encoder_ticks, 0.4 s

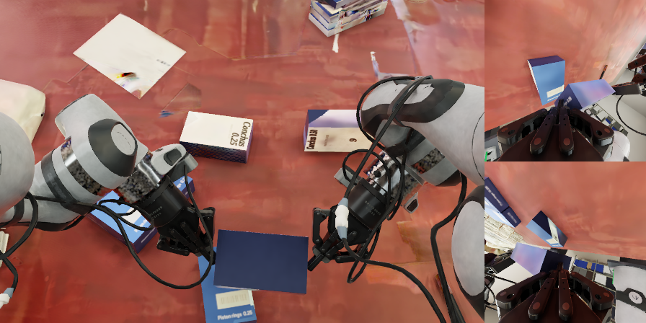R joints 0 10 -3 -133 38 95 -4, 337 -161 150, -54 63 -55, -49 -77 -40, 0. L joints -13 4 -6 -139 -51 117 11, 349 18 141, -38 -60 -70, 22 -80 56, 0. Camera -13 -47 953, 58 2 -82, 3 -100 0
2045,2166,2012,529,2481,3132,2001,0,1899,2099,1984,468,1472,3384,2171,0

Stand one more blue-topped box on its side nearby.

2004,1957,1975,328,2511,3278,1824,0,1806,2018,1890,386,1219,3592,2358,0
